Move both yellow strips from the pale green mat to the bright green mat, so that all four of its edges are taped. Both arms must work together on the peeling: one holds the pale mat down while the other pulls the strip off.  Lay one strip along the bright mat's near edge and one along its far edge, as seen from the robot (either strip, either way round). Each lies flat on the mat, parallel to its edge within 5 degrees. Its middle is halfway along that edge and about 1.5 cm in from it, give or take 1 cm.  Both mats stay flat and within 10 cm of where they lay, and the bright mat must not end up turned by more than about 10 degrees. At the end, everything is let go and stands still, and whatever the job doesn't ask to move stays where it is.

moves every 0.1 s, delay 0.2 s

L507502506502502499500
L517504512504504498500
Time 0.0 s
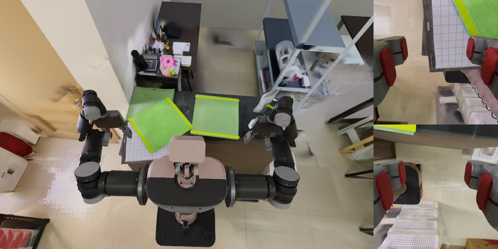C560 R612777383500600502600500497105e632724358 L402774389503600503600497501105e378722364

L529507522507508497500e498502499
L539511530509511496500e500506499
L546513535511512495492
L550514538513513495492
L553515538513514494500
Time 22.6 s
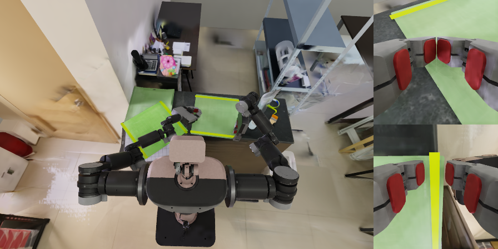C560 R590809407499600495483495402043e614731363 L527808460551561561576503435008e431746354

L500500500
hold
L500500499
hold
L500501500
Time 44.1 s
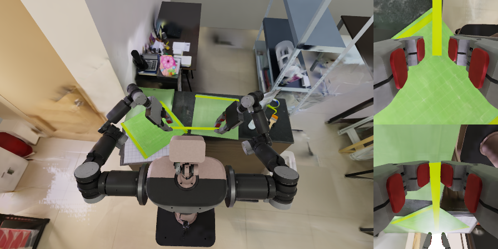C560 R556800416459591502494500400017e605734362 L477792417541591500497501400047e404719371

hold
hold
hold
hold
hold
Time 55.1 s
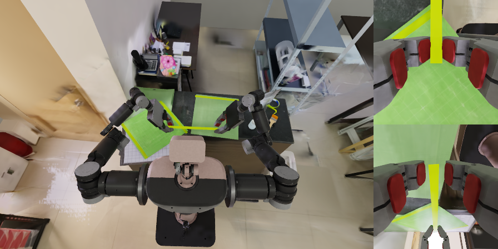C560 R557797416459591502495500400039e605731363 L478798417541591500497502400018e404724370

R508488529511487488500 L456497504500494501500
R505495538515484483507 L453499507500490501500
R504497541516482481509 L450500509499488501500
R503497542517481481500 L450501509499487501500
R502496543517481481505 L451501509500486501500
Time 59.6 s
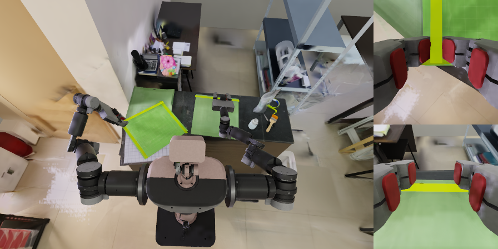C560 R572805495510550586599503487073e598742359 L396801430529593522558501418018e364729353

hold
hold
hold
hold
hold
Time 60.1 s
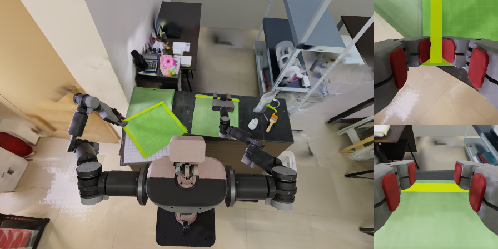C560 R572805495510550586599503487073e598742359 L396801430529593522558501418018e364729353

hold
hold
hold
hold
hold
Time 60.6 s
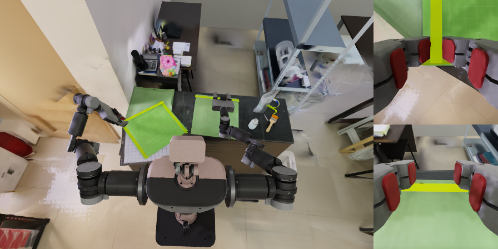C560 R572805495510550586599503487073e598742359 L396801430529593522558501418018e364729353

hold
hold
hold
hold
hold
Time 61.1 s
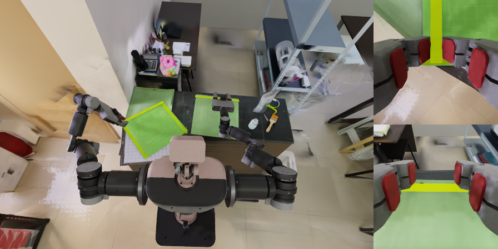C560 R572805495510550586599503487073e598742359 L396801430529593522558501418018e364729353

hold
hold
hold
hold
hold
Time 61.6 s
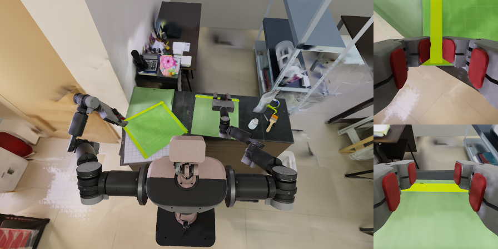C560 R572805495510550586599503487073e598742359 L396801430529593522558501418018e364729353

hold
hold
hold
hold
hold
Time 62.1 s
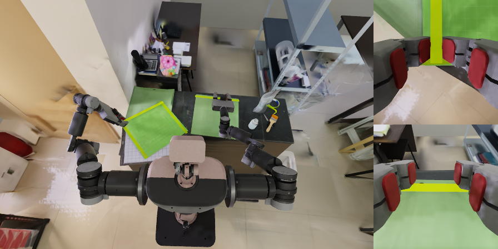C560 R572805495510550586599503487073e598742359 L396801430529593522558501418018e364729353

hold
hold
hold
hold
hold
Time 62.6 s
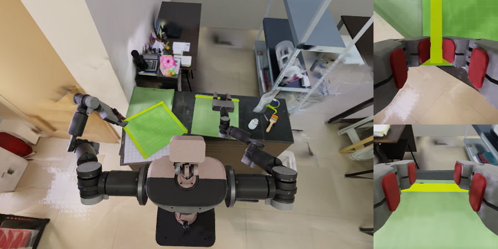C560 R572805495510550586599503487073e598742359 L396801430529593522558501418018e364729353

hold
hold
hold
hold
hold
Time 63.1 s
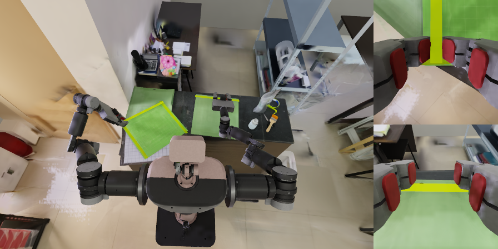C560 R572805495510550586599503487073e598742359 L396801430529593522558501418018e364729353

hold
hold
L496507505500499500500
L492513509500498499500
L495513505
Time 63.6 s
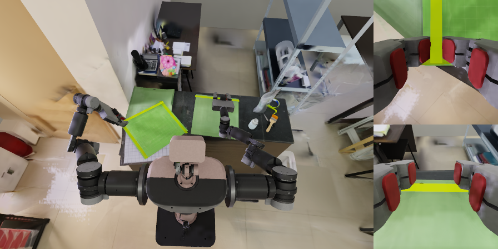C560 R572805495510550586599503487074e598742359 L395802431529593522558501419018e364729353

L499512502
L500506501
L500502499
hold
hold
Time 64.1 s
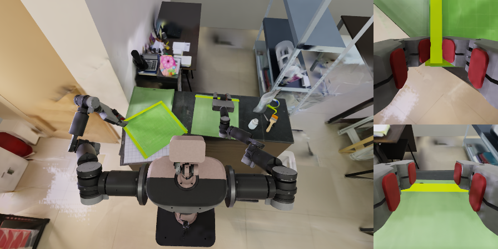C560 R572805495510550586599503487073e598742359 L394806433530593523559500420018e364729353

hold
hold
hold
hold
hold
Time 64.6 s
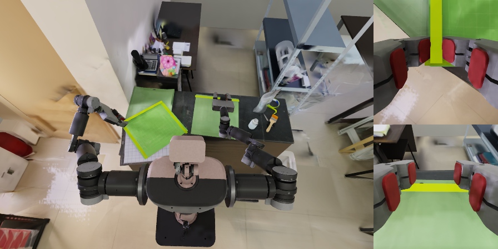C560 R572805495510550586599503487073e598742359 L394807433530593523559500420018e364730353

hold
hold
hold
hold
hold
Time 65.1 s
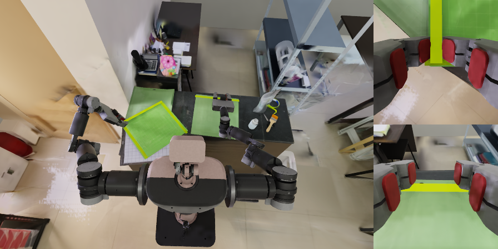C560 R572805495510550586599503487073e598742359 L394807433530593523559500420018e364730353

hold
hold
hold
hold
hold
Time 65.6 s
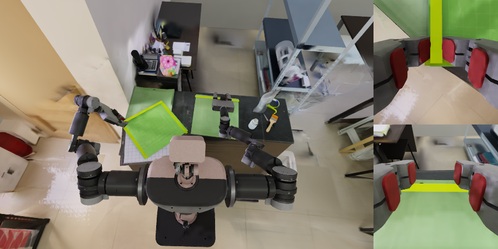C560 R572805495510550586599503487073e598742359 L394807433530593523559500420018e364730353

hold
hold
hold
hold
hold
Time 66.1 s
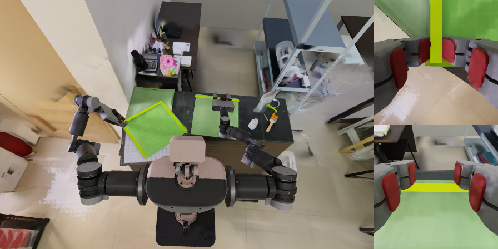C560 R572805495510550586599503487073e598742359 L394807433530593523559500420018e364730353

hold
hold
hold
hold
hold
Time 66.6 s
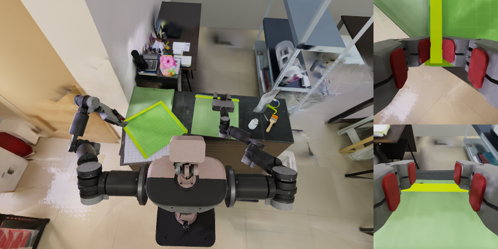C560 R572805495510550586599503487073e598742359 L394807433530593523559500420018e364730353

hold
hold
hold
hold
hold
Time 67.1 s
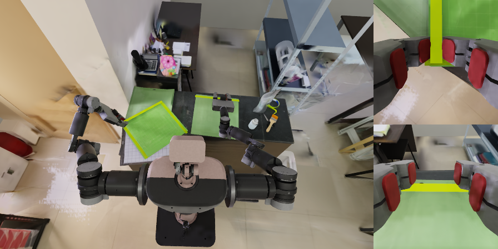C560 R572805495510550586599503487073e598742359 L394807433530593523559500420018e364730353

hold
hold
hold
hold
hold
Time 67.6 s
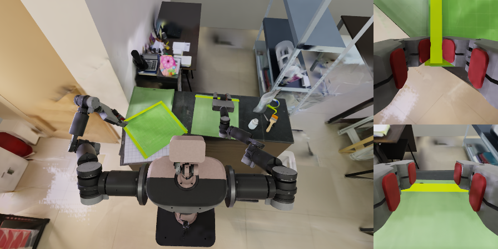C560 R572805495510550586599503487073e598742359 L394807433530593523559500420018e364730353

hold
hold
hold
hold
hold
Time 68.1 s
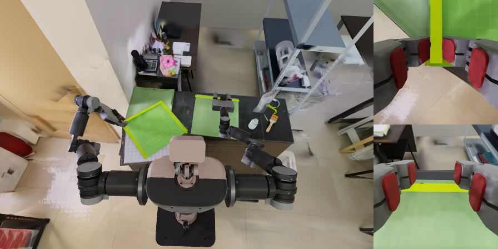C560 R572805495510550586599503487073e598742359 L394807433530593523559500420018e364730353

hold
hold
hold
hold
hold
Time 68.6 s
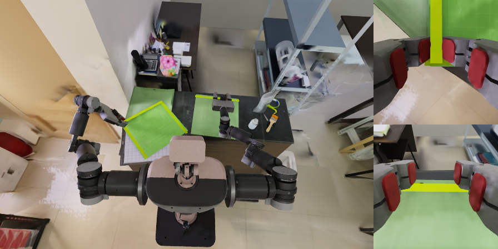C560 R572805495510550586599503487073e598742359 L394807433530593523559500420018e364730353

hold
hold
hold
hold
hold
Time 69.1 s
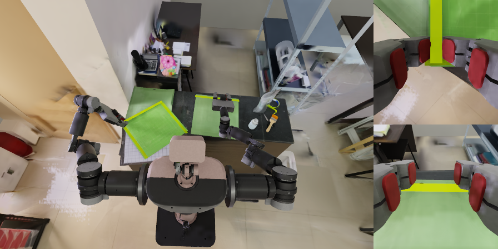C560 R572805495510550586599503487073e598742359 L394807433530593523559500420018e364730353

hold
hold
hold
hold
hold
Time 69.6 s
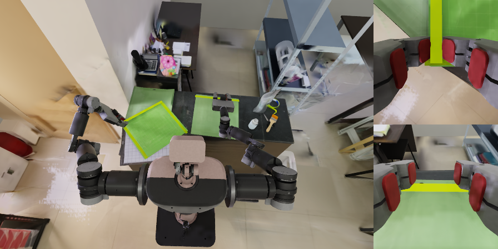C560 R572805495510550586599503487073e598742359 L394807433530593523559500420018e364730353

hold
hold
hold
hold
hold
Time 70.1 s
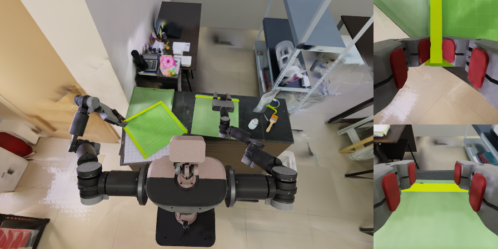C560 R572805495510550586599503487073e598742359 L394807433530593523559500420018e364730353

hold
L500499500500500500510
L500499500500500500510
L500498500500500500510
L500498500500500500512
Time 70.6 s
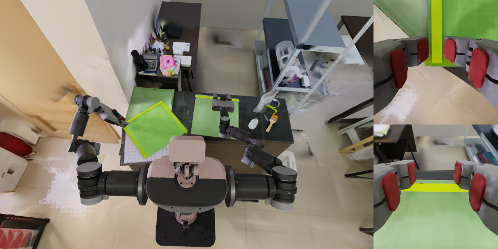C560 R572805495510550586599503487073e598742359 L394807433530593523559500420024e364730353

hold
hold
L499490499
L497481498
L507477498
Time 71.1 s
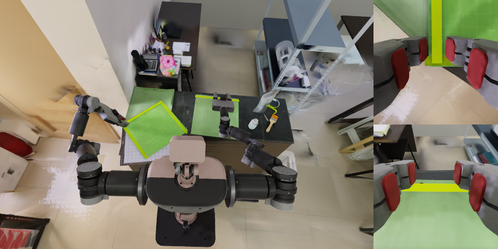C560 R572805495510550586599503487073e598742359 L394806432530593522559500419036e364729353

L517476498502500499500
L537482497503500498500
L553489496503499497500
L562491495503500496495
L565490495503499496494
